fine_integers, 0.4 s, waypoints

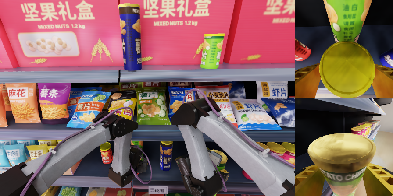R 317 -275 -141, 64 -74 -18, -76 -65 1, 69. L 437 103 -255, 85 0 -52, 0 -100 -1, 92. Camera -132 -6 385, 91 5 -40, 4 -100 -2
31658,-27476,-14107,18865,-8566,15680,6873,43750,10340,-25539,-27337,160,-15307,9235

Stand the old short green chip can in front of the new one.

31674,-27467,-14096,18883,-8584,15654,5848,43924,10174,-25197,-27291,115,-15461,9256
